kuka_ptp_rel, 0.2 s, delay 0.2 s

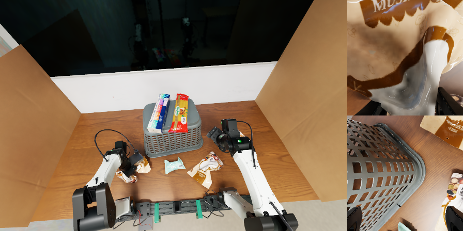R joints 0 63 62 -53 -4 49, 287 -238 240, 59 8 -80, -57 -66 -48, 75. L joints 4 79 43 -53 5 53, 208 257 69, 4 -7 -100, -73 -68 1, 41. Camera -63 2 894, 63 -3 -77, -9 -100 -3

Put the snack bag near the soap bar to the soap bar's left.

R: GRIP(75.3)
L: PTP_REL {A1 0.19, A2 0.88, A3 -0.97, A4 2.11, A5 0.02, A6 0.27}
L: GRIP(37.4)
